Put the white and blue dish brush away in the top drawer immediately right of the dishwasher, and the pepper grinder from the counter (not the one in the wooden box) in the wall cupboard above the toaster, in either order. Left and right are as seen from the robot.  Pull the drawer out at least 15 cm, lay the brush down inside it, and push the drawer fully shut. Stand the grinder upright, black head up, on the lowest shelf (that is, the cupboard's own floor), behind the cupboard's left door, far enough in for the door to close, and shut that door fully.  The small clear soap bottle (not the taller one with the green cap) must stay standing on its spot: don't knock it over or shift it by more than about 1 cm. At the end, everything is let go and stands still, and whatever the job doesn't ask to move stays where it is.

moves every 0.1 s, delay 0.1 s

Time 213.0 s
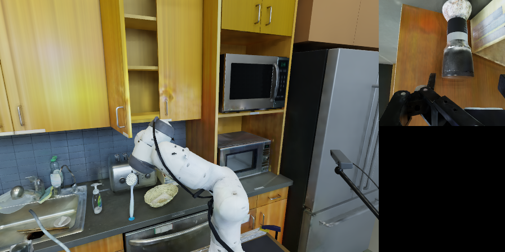C513 R512646579559554559429500571081e465561438

hold
hold
hold
hold
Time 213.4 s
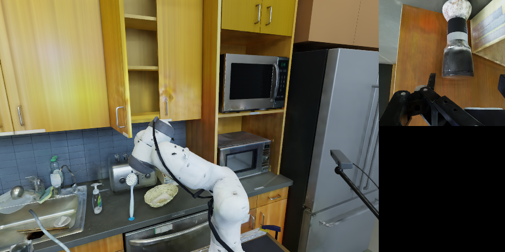C513 R512646579559554559429500571081e465561439

hold
R509509509
R517517517
R523523524
R526528529
R523526531
R518524531
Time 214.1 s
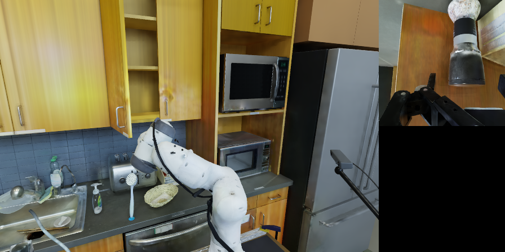C513 R519651582559555559430500571081e466564444

R512520528
R508518525
R504513520
R500510516
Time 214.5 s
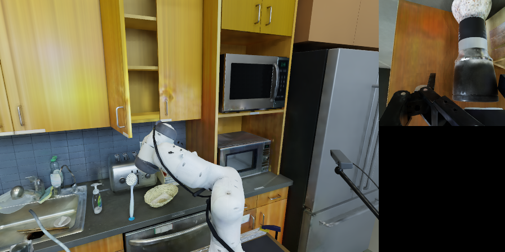C513 R525656587560554559430500571081e467568451

R498508513
R497506511
R497506511
R498506511
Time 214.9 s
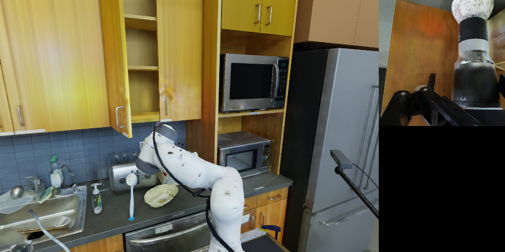C513 R526657588560554559430501571081e467570453

R498506511500499501495
R498506510500499501495
R498505510500499501460
R497505509500500501460
R497505509500500501460
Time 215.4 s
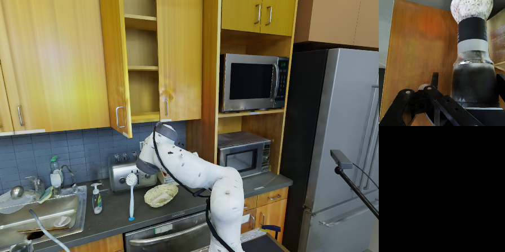C513 R526657589559554560429500571066e467570454

R499505508500500501460
R500505506499500500460
R501505505499501500460
R501505504499501500460
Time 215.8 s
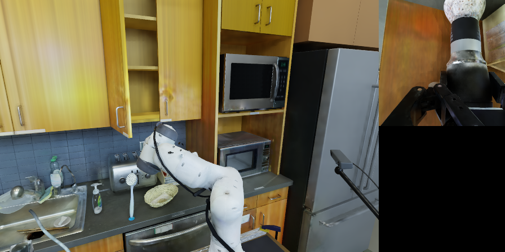C513 R525657590559554560429500570056e468570454

R502505502
R503505500
R504505499
R504505498
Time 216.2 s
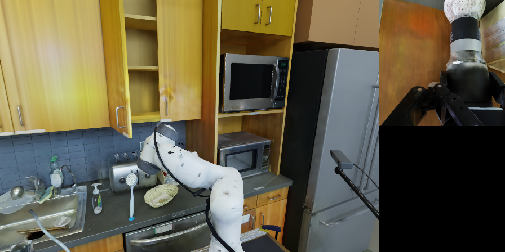C513 R525657592559554560429500570056e468570455

R504501498
R504497498
R501489495
R499480493
R488462481499498500490
R477445469499496500490
R467431457499494501490
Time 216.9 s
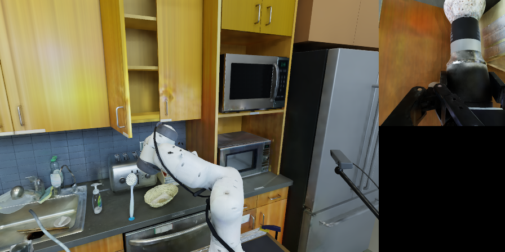C513 R524654592559553561428500569056e467569453

R474446456498496502490
R475450449496496503490
R477453448495494503490
R475446448495492503490
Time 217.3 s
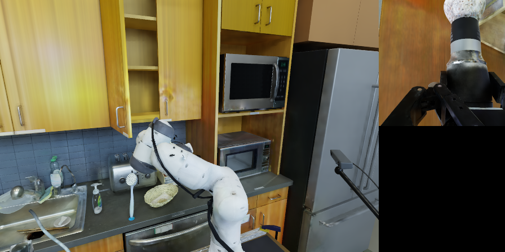C513 R513637585555550567423499564056e465561438

R472442447494486502490
R470443445493481502490
R471447446493478502490
R471453447492475503490
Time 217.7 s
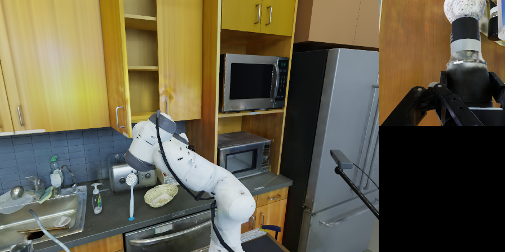C513 R501615576546548575415500553056e469550421

R472458450491474503490
R471462452491474503490
R469465455491473503490
R467469459491473502490
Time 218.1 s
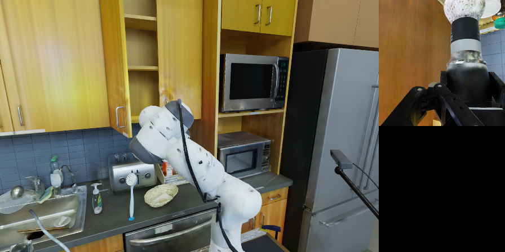C513 R490593564527547584405500531056e483537403

R466471463491473501490
R464473467491473500490
R463474471491474499490
R462476474490475498490
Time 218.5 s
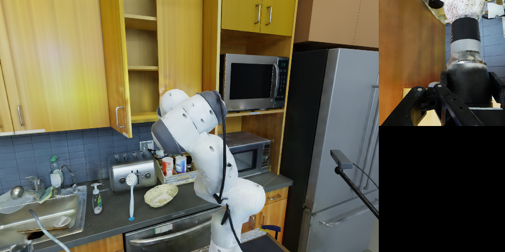C513 R478572554504547588400498506056e504527391

R459475479490477497490
R456473483491477497490
R453472487492477497490
R451473489492477496490
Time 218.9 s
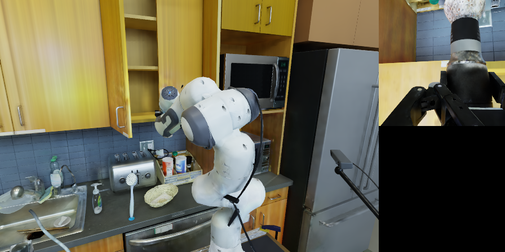C513 R467553546484548586401499483056e524522388

R450474493492476495490
R448474497492475495490
R450474514492480495490
R452476530492485495490
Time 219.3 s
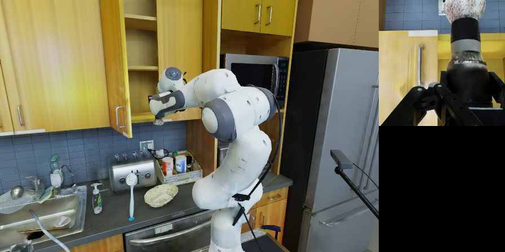C513 R455533541466548581407498462056e536520392

R462496533493491494490
R470515530493494494490
R477532523493496494490
R482538515493497494490
